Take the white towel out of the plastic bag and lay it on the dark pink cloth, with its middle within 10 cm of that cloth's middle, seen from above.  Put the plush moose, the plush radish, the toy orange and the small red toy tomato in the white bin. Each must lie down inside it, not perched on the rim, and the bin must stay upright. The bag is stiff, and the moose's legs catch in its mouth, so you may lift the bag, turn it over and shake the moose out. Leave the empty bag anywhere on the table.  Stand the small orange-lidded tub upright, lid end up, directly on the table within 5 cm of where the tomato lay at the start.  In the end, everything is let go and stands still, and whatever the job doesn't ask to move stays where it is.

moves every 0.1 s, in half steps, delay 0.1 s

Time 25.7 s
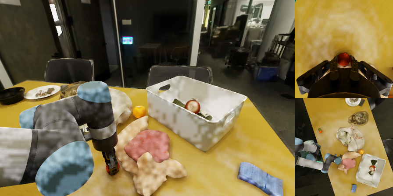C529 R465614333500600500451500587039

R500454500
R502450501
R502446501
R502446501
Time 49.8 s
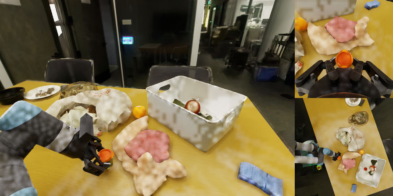C529 R463610334554581522536501407045

R500520493
R501508496
R501504498
hold
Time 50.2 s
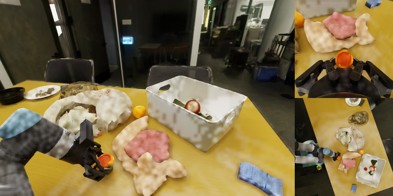C529 R463612333555581522537500407045

hold
hold
R500500500500500500527
R500500500500500500527
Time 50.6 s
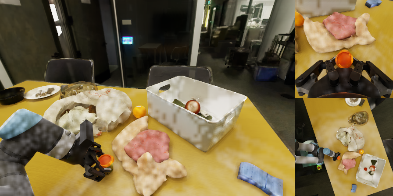C529 R463612333555581522537500407045

R500500500500500500527
R500500500500500500527
R500500500500500500523
R500500500500500500509
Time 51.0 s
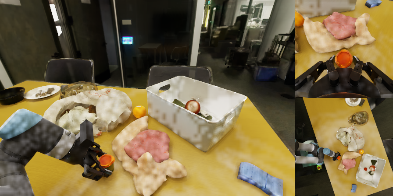C529 R463612333555581522537500407072

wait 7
R494490498
R489480495
R483470493
R479462492
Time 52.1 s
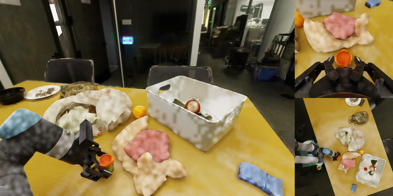C529 R462611333554581522537500407072

R476458493
R474456492
R474454492
R476458493
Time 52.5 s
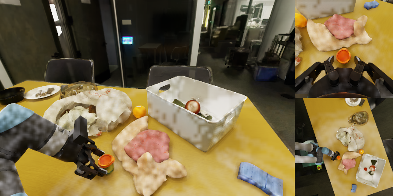C529 R459607331554581521537500407072

R479456492
R482454495
R482452495
R483450496
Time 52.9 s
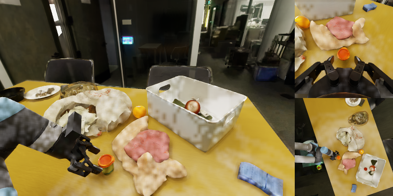C529 R457602330554581521537500407072

R483450496
R483450496
R482450495
R483454496
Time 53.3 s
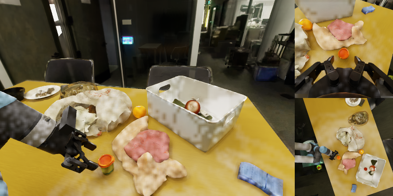C529 R455596330554581521537500407072

R487464498
R491474499
R496484499
R497490500
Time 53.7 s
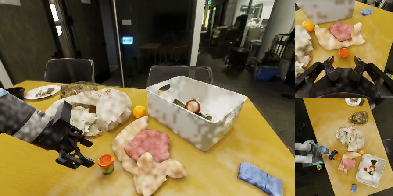C529 R454593329554581521537500407072

R499492502
R499494502
R499496502
hold
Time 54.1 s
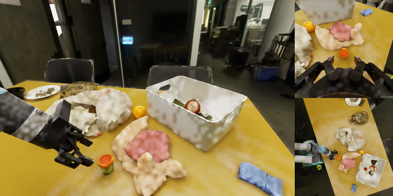C529 R453592329555581522537500407072

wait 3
R499496509497494500500
R493488534488482504500
R482476571477460508500
R464464614462436515500
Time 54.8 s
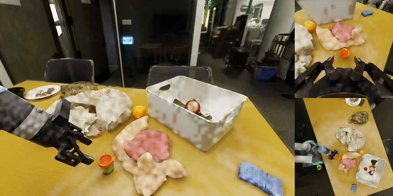C529 R453591331553582522541498409072

R444456653450412519500
R419452688441392525500
R393452708436378526500
R368458715434368527500
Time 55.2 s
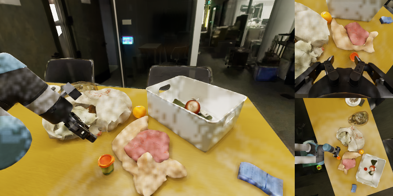C529 R448586347540589521567487427072

R390470667450398523500
R377478658452398523500
R369486645457402523500
R360490636458402525500
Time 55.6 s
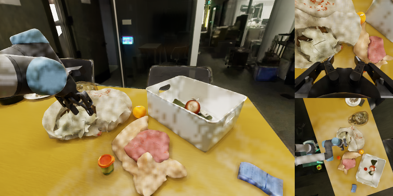C529 R432581372520597513596483476072

R366496618462410522500
R391500589470430518500
R425502558479454512500
R454504534487472508500
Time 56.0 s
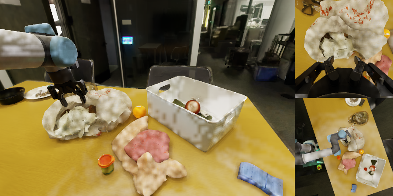C529 R417580386509600504599491512072

R476504517494486505500
R489504509496494502500
R495504504
R497504500
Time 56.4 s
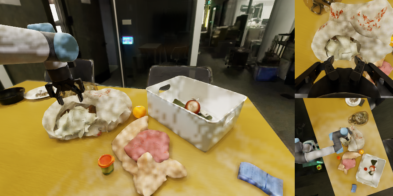C529 R414580388507600501598493518072

R500502500
hold
hold
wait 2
R500512500502500501513
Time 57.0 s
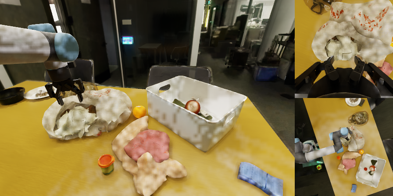C529 R414580388507600501598493518072

R498524499502500501513
R498536499500500500513
R500544497500500500513
R500548497
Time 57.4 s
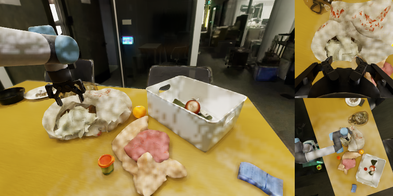C529 R414583388507600501598493518085

R498550496
R498550496
R498550496
R500552497
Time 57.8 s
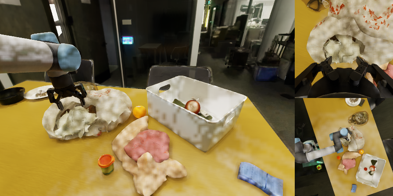C529 R414589388507600501598493518085

R500544497
R501536498
R501530498
R501528498
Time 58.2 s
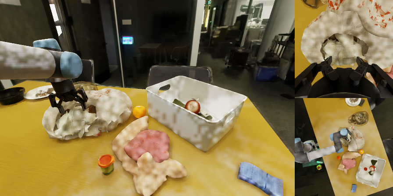C529 R414593388507600501598493518085

R501526498
R501520498500500500460
R501514498500500500460
R501510498500502500460
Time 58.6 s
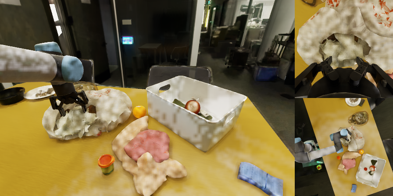C529 R414596388507600501598493518085

R501506498
R501506498500502500460
R501504498500500500460
R500504497498500499460
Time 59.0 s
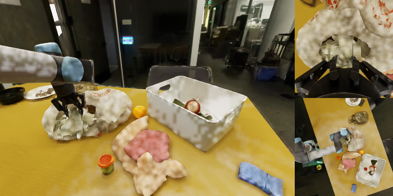C529 R414596388507600502598493518045

R500504497498500499460
R500502497497500500460
R500502497499500502460
R500502497499500502460
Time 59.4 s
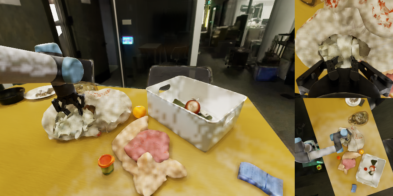C529 R414596388507600502598493518040

hold
hold
hold
hold
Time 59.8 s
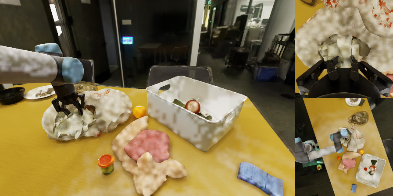C529 R414596388507600501598493518040

R508492499
R517484497
R526476498
R530468499
R534462500
R536458501
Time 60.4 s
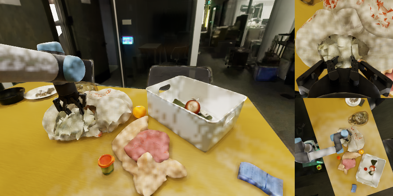C529 R416595387506600500598494518039

R533460501
R527456500
R521452495
R517448493
